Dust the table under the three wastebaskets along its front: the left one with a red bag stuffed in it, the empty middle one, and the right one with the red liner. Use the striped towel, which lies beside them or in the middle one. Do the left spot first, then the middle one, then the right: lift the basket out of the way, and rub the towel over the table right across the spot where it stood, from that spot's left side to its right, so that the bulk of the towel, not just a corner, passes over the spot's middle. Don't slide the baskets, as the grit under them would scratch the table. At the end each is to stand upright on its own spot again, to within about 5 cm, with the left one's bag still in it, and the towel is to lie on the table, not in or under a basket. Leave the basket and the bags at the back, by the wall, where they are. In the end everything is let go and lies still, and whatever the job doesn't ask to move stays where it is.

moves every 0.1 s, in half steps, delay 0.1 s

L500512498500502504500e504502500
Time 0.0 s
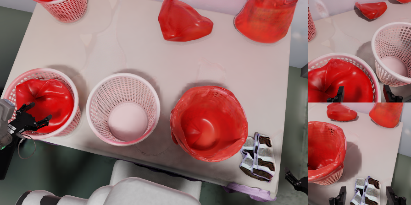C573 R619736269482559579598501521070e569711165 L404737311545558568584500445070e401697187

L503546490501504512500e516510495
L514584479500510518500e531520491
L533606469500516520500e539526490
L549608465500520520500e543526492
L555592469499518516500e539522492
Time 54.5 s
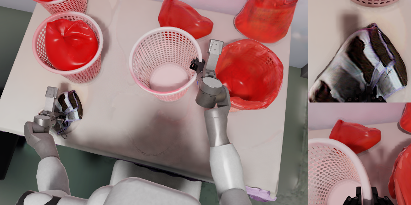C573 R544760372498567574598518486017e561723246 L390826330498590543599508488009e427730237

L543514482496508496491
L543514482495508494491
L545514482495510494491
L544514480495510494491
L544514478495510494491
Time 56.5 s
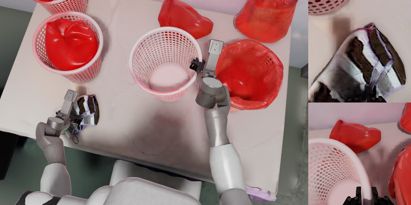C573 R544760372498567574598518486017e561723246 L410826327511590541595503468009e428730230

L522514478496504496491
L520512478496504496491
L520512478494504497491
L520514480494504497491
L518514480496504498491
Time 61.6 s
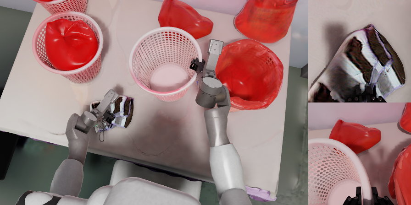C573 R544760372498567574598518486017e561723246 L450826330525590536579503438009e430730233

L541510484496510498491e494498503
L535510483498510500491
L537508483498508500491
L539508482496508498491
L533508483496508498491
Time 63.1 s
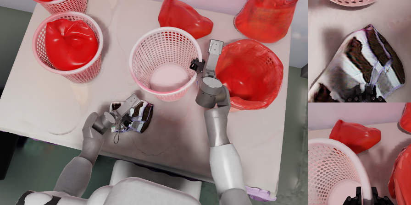C573 R544760372498567574598518486017e561723246 L472826327532590530565502424009e432731236

L535510483498508500491
L536510481498508498491
L536508479496508498491e495500509
L534508479496510500491e495498510
L532510479496510502491
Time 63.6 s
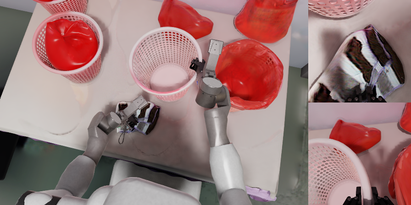C573 R544760372498567574598518486017e561723246 L479826326534590528561502421009e433731238

L522510482496506500491
L526508482496508498491
L528508481498508500491
L534510481498508500491
L536510479496508498491
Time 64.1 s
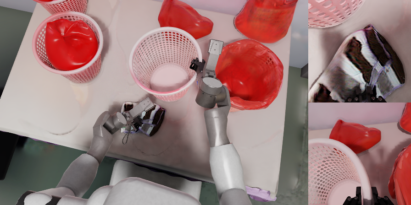C573 R544760372498567574598518486017e561723246 L486826325535590526556502417009e434731240

L534508479496510500491e499498512
L532508479496510500491e497498512
L530510479498510500491
L521510484498506500491
L524508482498506500491
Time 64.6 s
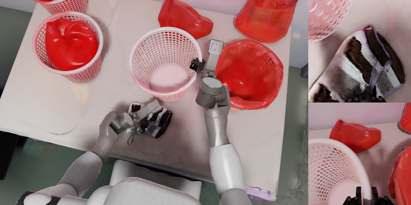C573 R544760372498567574598518486017e561723246 L493826323537590523550502414009e435731242

L528508479496508500491
L532508479496510500491
L532508481496510500491
L532508481498508500491
L532508481498508500491e501498516
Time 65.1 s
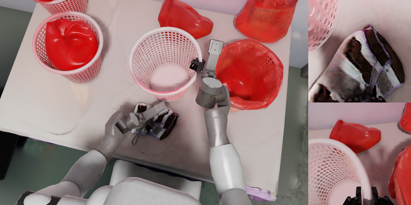C573 R544760372498567574598518486017e561723246 L499826322539590521545501411009e437731244

L530508481498510500491e500498518
L519510484498508502491
L519508484496506500491
L526508482496508500491
L530508481498510500491
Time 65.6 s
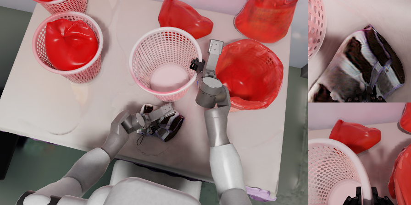C573 R544760372498567574598518486017e561723246 L507826321540590518539501408009e439730248

L532508481498510500491
L530508481496508500491
L530508481496508500491e506496520
L528508481498508500491e504496520
L517508484500508502491
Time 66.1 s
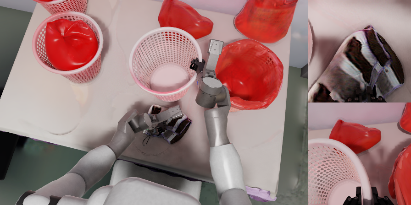C573 R544760372498567574598518486017e561723246 L514826319542589515534500406009e442729251

L517508484498508502491
L525508484498508502491
L530508481498508500491
L530508481498508500491
L527508484498508502491e512494521
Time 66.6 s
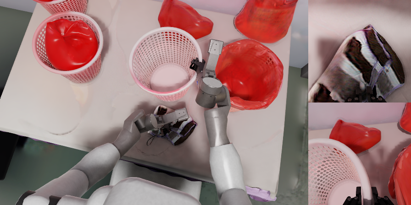C573 R544760372498567574598518486017e561723246 L521826318543589513527501404009e445728254

L529506483496510502491e510492523
L525508486498510502491
L519508488498506500491
L507508487498504500526
L497508490498502502526
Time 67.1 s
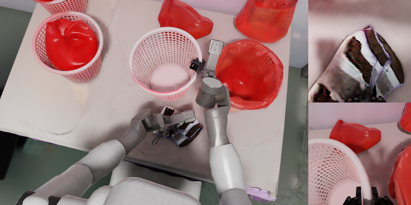C573 R544760372498567574598518486017e561723246 L527826316544589510522500402011e448727258

L495508490498500502523
L489512489498500504513
L485514489498500504509
L485516489498500504508
L485516489498500504508
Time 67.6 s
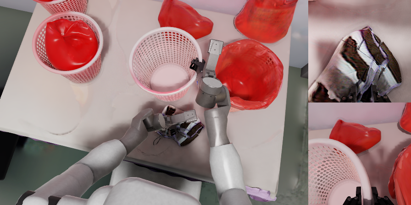C573 R544760372498567574598518486017e561723246 L528825316544589510522500402026e447727257

L485472489498500504507
L483430489498500504507
L480410502505494488500
L479408512510486475500
L447420517508482475500
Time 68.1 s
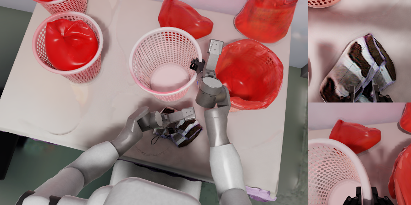C573 R544760372498567574598518486017e561723246 L524810317549586514526501404033e437728252

L440418521508482473500e415498451
L428418531510482473500e417492453
L421424533510484475500
L450456521505490486500
L480490506
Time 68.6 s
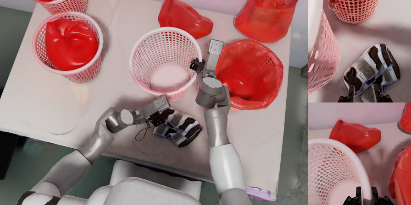C573 R544760372498567574598518486017e561723246 L509792324563573527540500408033e421728242

L504502496
L504504496
L500500500
L500500500
hold
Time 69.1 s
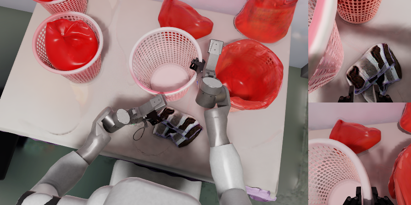C573 R544760372498567574598518486017e561723246 L509792324563573527539500408033e417726242

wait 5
L464500521500496502500e486496501
L370492578502484504500e451480510
L256464644509468507500e409458520
L313468611509476507500e433468514
L292426621515476507500e429456516
L253370635520474502500e411438518
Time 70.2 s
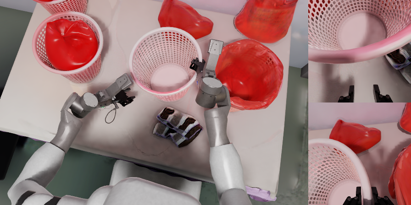C573 R544760372498567574598518486017e561723246 L474786345556573539553504415033e406721245

L293396615519476508500e433450514
L351390580518484504500e451456510
L394408552514490499500e462464505
L415434542512490503500e474474504
L482486506
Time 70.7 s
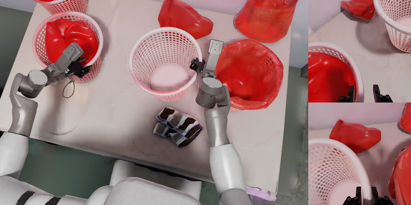C573 R544760372498567574598518486017e561723246 L431759368547567558566518427033e392710248

L502502498
hold
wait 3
L502512502
L502524504
L501532506
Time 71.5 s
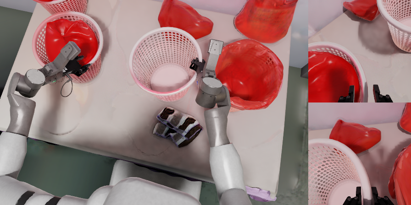C573 R544760372498567574598518486017e561723246 L431760368547567558565518426033e392710248

L499530508
L499530508
L499530508
L501530508
L501530508
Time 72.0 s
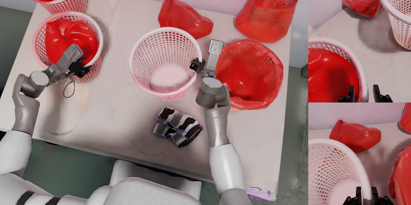C573 R544760372498567574598518486017e561723246 L432768370547567558565517426033e395712250

L501530508
L499530508
L499530508
L501530508
L501518506500500500466
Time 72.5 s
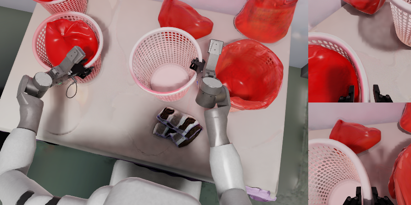C573 R544760372498567574598518486017e561723246 L432776371547567558565517426033e397713252

L500506502500500500466
L498500502500500500478
L498500502500500500484
L498500500500500500484
L500500500500500502484
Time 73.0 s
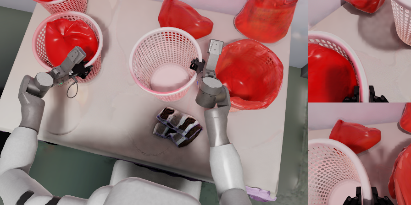C573 R544760372498567574598518486017e561723246 L432776372547567558565517426016e398713253

L500452500
L500402500
L499368508
L499366506
L500418504
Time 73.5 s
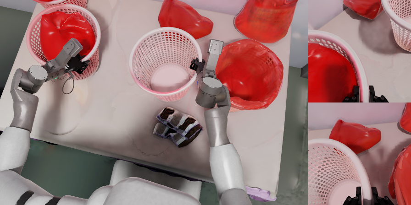C573 R544760372498567574598518486017e561723246 L432757371547568557566516426016e393710252

L498466504
hold
hold
L500496502
L500496502
L500496502
L500496502
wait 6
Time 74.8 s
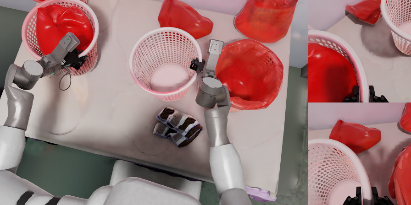C573 R544760372498567574598518486017e561723246 L432752372547567557565518426016e392709251

L507502493500502498490e503506494
L524508476501504492490e514520477
L542516452505508486490e528538451
L545526424504508482490e539552422
L529530401504504480490e551554395
L499534382505498484490e561546372
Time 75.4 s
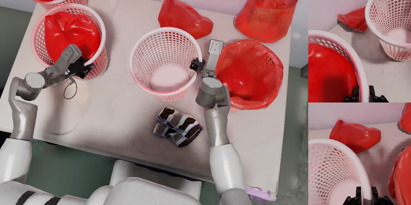C573 R544760372498567574598518486017e561723246 L439754361556560557563515423016e397715240

L464540365503492490490e567530353
L434544351500486498490e571510347
L411546341495484509490e571490349
L403544338491484515490e568474363
L406534348490484519490e560464384
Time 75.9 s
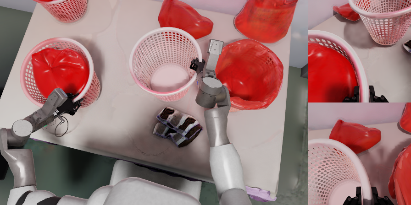C573 R544760372498567574598518486017e561723246 L424764323551559562568516429016e414719206

L424526372487488517490e546464412
L454514418491494511490e529474447
L481506466496496504490e512488479
L497502490
L502500496
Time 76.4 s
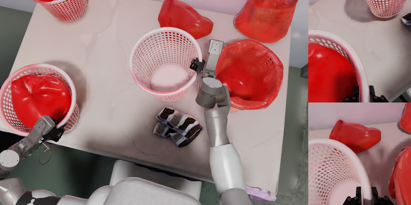C573 R544760372498567574598518486017e561723246 L414767306542567561571518432016e422714192

L502502496
L502502496
hold
hold
hold
